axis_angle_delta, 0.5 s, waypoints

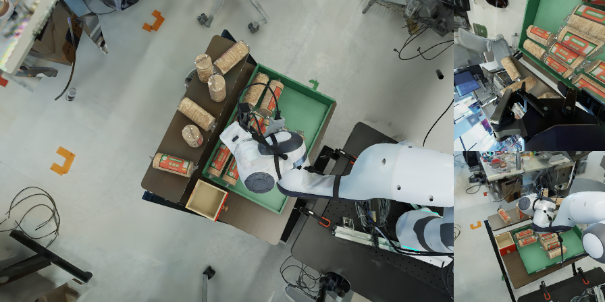R 740 15 228, 42 -49 -76, -40 66 -64, 84. Camera 655 237 1225, 6 -11 -99, -85 -52 0

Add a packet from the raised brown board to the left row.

position: 3.3 8.2 5.1; rotation: 0.47 -0.70 -0.54 41.6; gripper: 8.4
